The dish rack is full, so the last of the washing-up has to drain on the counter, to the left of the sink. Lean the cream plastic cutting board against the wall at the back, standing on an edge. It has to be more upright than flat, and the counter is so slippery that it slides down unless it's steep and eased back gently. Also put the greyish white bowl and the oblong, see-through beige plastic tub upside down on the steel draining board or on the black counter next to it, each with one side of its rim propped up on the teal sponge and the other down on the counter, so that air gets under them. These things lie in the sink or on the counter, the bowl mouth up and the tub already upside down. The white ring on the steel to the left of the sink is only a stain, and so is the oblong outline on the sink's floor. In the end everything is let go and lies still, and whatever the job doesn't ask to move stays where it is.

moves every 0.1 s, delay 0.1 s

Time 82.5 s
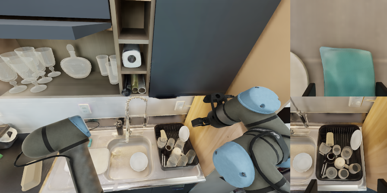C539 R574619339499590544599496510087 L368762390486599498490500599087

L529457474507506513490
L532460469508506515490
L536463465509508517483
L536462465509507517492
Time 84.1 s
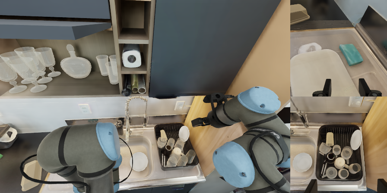C539 R574619339499590544599496510087 L413714347433561542531472591044

hold
hold
L500501501499500500500
L501507502495501501500
L503516503490502503500
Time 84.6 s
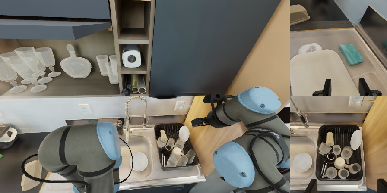C539 R574619339499590544599496510087 L413715347433561542531473591044

L505526504485503505500
L507534503480504507500
L508539503476505508500
L510542502472507510500
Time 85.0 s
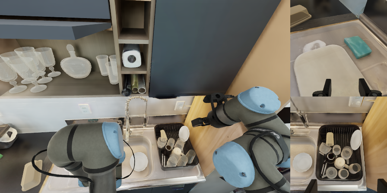C539 R574619339499590544599496510087 L414724348431564532536493593044

L512543502470509512500
L514542501467511514500
L515540501466512515500
L516537502465513516500
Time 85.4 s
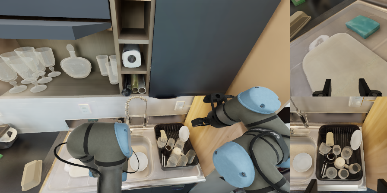C539 R574619339499590544599496510087 L419739349424563515544533583044

L518534503466514516500
L519531504466515517500
L520528505467515517500
L521524506469515517500
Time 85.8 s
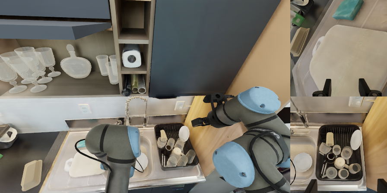C539 R574619339499590544599496510087 L425751350414550505545573552044

L521521507472514515500
L520518507475513514500
L518516507478512512500
L516513506482511511500
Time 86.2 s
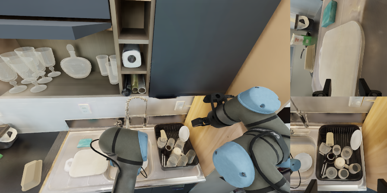C539 R574619339499590544599496510087 L432758353407535506536592516044

L512510505486508508500
L508506503492505505500
L504503501496502502500
hold
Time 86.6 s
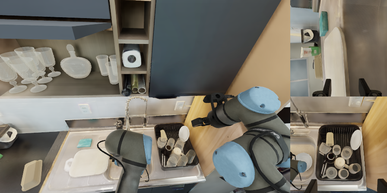C539 R574619339499590544599496510087 L436761355404528509528596498044

hold
hold
hold
L495502500
L491502500500500501500
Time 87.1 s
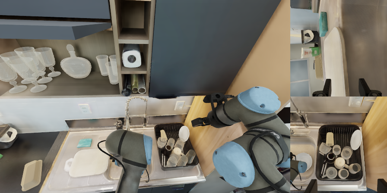C539 R574619339499590544599496510087 L436762355404528510527596497044

L487503500500500502500
L488502499
L491502499500500502500
L492502499500500502492
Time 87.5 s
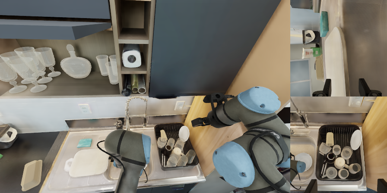C539 R574619339499590544599496510087 L433762355404526510526597497044

L493502499500499502492
L492502500500499501492
L493501500
L493501500
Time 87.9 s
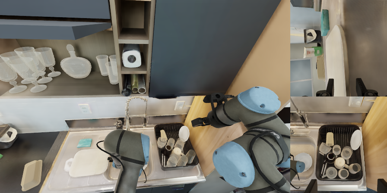C539 R574619339499590544599496510087 L431763355403524510524597498036

L493501499500500501500
L494502499
L494501499
L495501499
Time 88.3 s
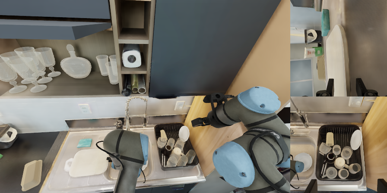C539 R574619339499590544599496510087 L429763355403523510523597498036

L495501499500500501500
L496501499
L496501499
L496501500
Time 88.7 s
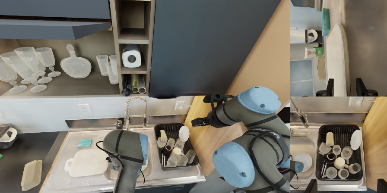C539 R574619339499590544599496510087 L428764355403522510522597498036

L496501499
L496501499
L496500499500500501500
L496501499
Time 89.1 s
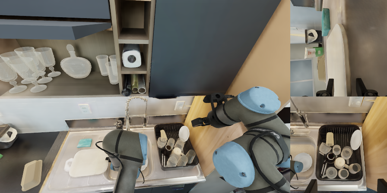C539 R574619339499590544599496510087 L427764355403522510522597498036

L496501499
L496501499
L496501499
L497500499499500501500
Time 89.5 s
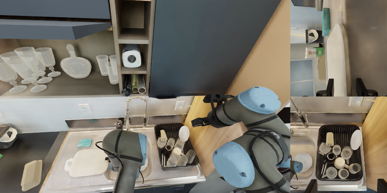C539 R574619339499590544599496510087 L426764355403522510522598498036

L498500499499500501464
L499500499499499501464
L499500500500499500464
L499500501500500500480
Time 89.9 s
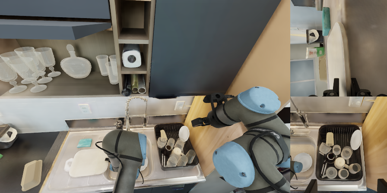C539 R574619339499590544599496510087 L425764354403521510520598497017

L499499501500500500488
L500500499500500500488
L500501498500499500488
hold
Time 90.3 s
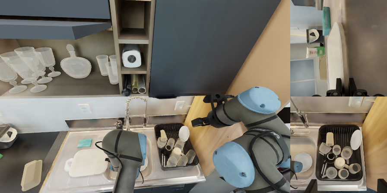C539 R574619339499590544599496510087 L425764354403521510520598498013

hold
hold
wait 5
L499494500
L497489499501500500490
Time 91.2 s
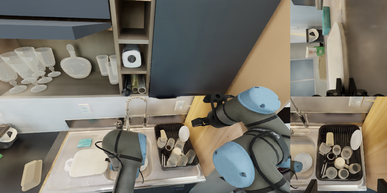C539 R574619339499590544599496510087 L425764354403521509521598498013

L493477496502500499490
L491469494
L487461493503500497490
L485460493503500496490
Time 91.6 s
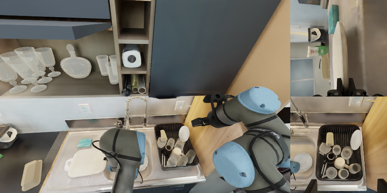C539 R574619339499590544599496510087 L423756353403522510522598500011

L479457491503500492490
L476455490502500489491
L470451489502500485491
L468450488502500483491
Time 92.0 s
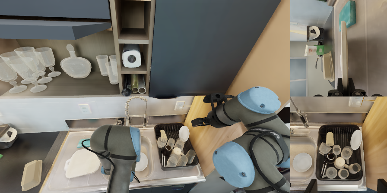C539 R574619339499590544599496510087 L417743350405530511530595503009

L466449491502499483491
L467449494502498483491
L467449501503497484491
L467450505503496484491
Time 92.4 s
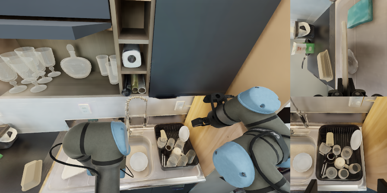C539 R574619339499590544599496510087 L404723347415551511552585507009

L468451514503494485491
L468451518503492485491
L469450523503491485491
L468450523503491485491
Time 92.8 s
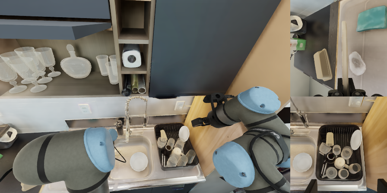C539 R574619339499590544599496510087 L393705352426567507567573514009

L468450524503491485491
L468451524504491485491
L479468516503494491491
L491486507501498496491
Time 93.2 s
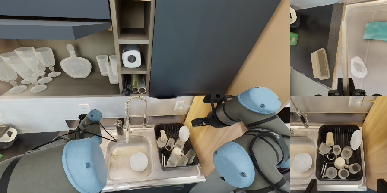C539 R574619339499590544599496510087 L383690359438578502577560523009

hold
hold
hold
hold
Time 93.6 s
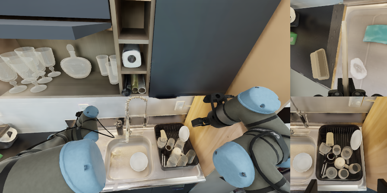C539 R574619339499590544599496510087 L381686361441581502578557525009

L497500503501499500491
L489501511503495499491
L477501524507490496491
L464501535510485493491
L452501544513480491491
L441502549515476490491
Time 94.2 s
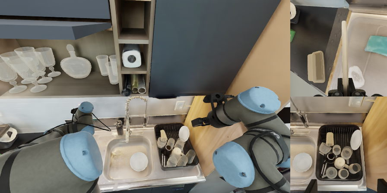C539 R574619339499590544599496510087 L372687370445583502577550540009

L431504551516472489491
L422505549517470488491
L414505545518468487491
L409505538519467487491
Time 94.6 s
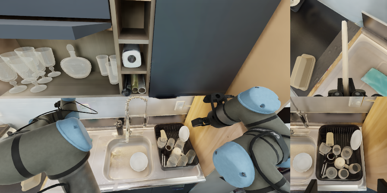C539 R574619339499590544599496510087 L347688388456590502562529573009

L408506530518466487491
L410506522517467487491
L414506514516469488491
L421505508514471489491
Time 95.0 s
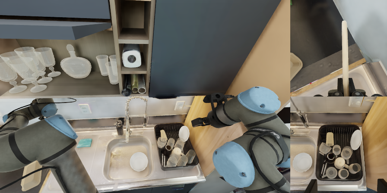C539 R574619339499590544599496510087 L314689398469595508529502596009

L431506502512474490491
L443505499510478492491
L458504496508484494491
L474503497504490496491
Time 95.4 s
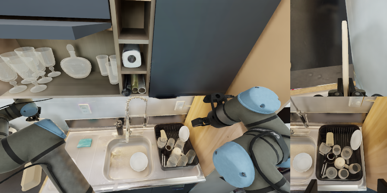C539 R574619339499590544599496510087 L292691399476596513500487599009

L488502498502496498491
L497501500
hold
L499498500
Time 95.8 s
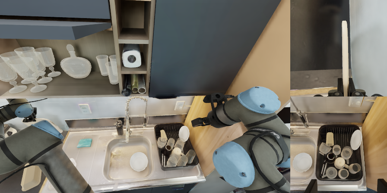C539 R574619339499590544599496510087 L286692399478596515491483598009

L499498500
L499498500
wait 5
L500503499
L500505498
L501507497
L501508497
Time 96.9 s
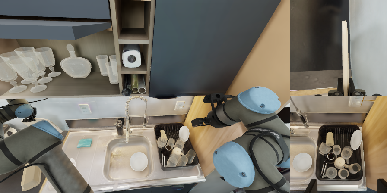C539 R574619339499590544599496510087 L286692398478596515492483598009

L501507498
L501507498
L501506498
L501507498
